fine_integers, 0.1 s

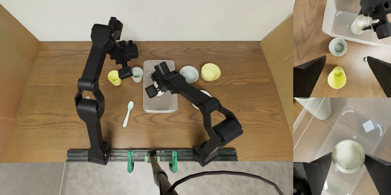R 372 -46 70, 33 17 -93, 48 -88 0, 58. L 426 112 201, 5 -34 -94, -98 -19 2, 86. Camera 62 31 788, 32 -1 -95, 0 -100 0
37211,-4564,6966,-29062,-7447,-5611,5771,42589,11214,20093,22250,-18356,3714,8578

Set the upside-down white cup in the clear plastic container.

37229,-4549,6839,-29128,-7480,-5518,4703,42580,11216,20079,22236,-18370,3704,8600
